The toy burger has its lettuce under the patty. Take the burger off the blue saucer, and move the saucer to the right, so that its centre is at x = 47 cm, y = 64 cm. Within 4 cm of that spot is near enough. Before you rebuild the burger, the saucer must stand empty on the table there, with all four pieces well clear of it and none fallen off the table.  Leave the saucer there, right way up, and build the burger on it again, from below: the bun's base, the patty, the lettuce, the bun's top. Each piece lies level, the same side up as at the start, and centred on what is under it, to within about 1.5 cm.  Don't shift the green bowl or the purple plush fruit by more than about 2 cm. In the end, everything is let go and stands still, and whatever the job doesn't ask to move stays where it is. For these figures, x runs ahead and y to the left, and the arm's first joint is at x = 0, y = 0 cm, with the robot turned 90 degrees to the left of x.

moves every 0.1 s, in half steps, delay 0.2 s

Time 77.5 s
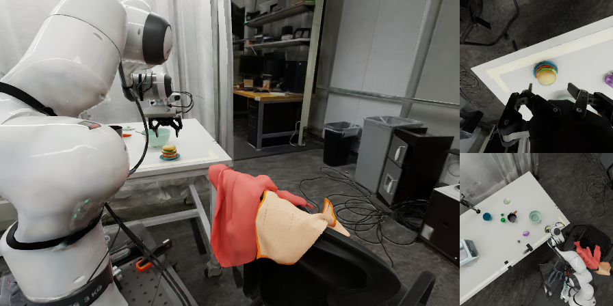C522 R427589515499598522400499498088e442488388

hold
hold
hold
hold
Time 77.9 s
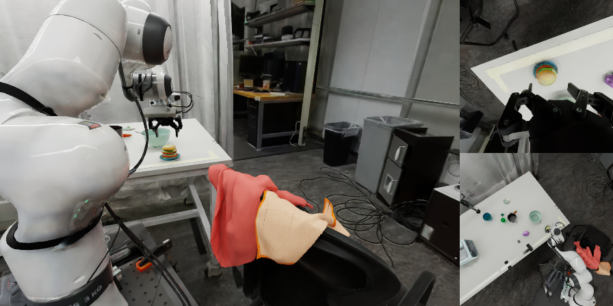C522 R427589515499598522400499498088e442488388

hold
hold
hold
hold
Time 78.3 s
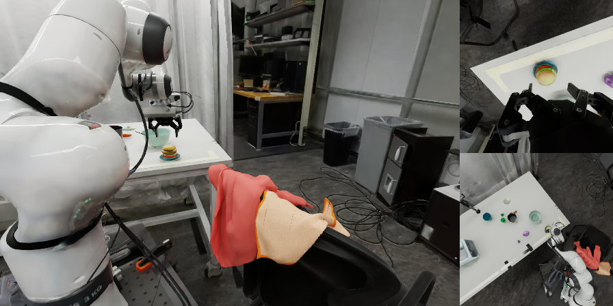C522 R427589515499598522400499498088e442488388

done
